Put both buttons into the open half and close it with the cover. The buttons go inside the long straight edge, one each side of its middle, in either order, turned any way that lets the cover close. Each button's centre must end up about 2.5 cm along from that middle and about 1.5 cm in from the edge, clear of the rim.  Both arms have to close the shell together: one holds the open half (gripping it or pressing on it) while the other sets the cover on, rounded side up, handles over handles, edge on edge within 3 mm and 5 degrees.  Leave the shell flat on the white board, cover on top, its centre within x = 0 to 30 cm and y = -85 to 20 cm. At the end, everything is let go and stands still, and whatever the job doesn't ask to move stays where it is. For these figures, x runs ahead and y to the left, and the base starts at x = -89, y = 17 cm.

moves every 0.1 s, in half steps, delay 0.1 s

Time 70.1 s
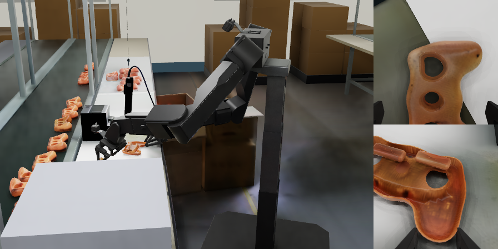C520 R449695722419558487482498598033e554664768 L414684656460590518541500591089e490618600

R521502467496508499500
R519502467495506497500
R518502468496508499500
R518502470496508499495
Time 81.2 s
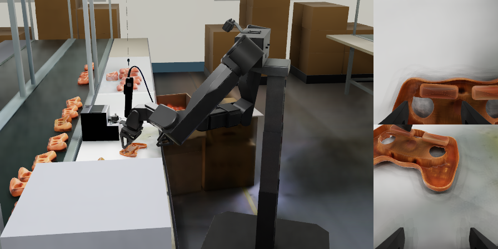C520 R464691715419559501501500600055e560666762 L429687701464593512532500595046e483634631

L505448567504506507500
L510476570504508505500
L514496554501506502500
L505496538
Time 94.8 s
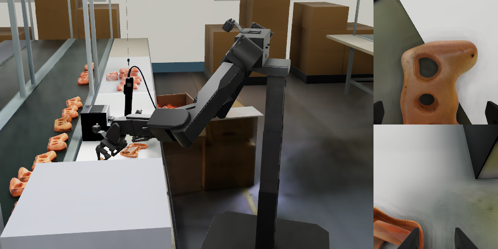C520 R434690724418558500500500600030e534655768 L414685658460590518542500591089e492623601

R500506492
R499508490
R498506486
R496502480
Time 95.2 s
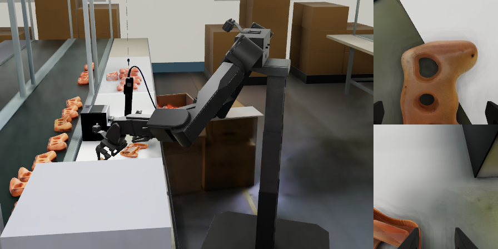C520 R434691724418558500500500600030e534655768 L414685658460590518542500591089e492623601

R497498484e488494495
R499500490e491496498
R496496495
R494494500
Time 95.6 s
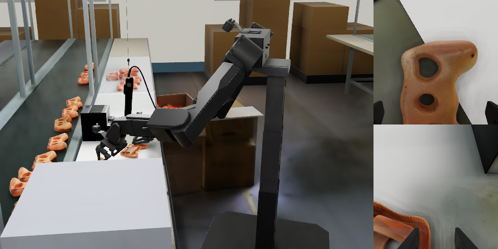C520 R435692722419558499500501600030e533655767 L414685658460590518542500591089e492623601

R494496500
R494496502
R496498501
hold
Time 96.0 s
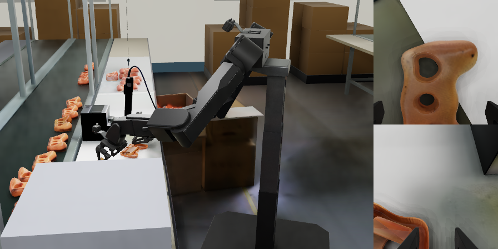C520 R434692722419558500500501600030e533655767 L414685658460590518542500591089e492623601

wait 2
R500490500
R501482502
R502470499
R505458494
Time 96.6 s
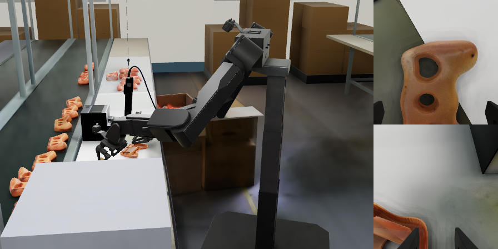C520 R435692722420560500500500600030e533655767 L414685658460590518542500591089e492623601

R528462488500498506506
R551472483500498506506
R576492474498496501524
R586514466498494499521
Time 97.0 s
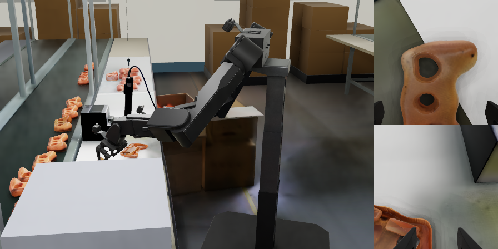C520 R439684721418557502501499600040e535656768 L414685658460590518542500591089e492623601

R577512471498496501512
R555506482
R545506483
R542510486
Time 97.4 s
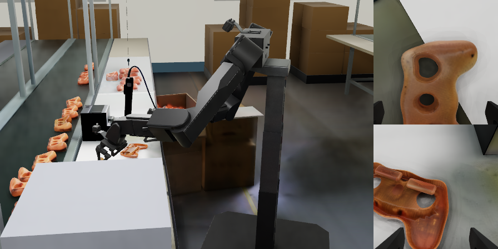C520 R450686717418557501500500600055e542659768 L414685658460590518542500591089e492623601

R544516485
R538514489
R531508491
R527506494
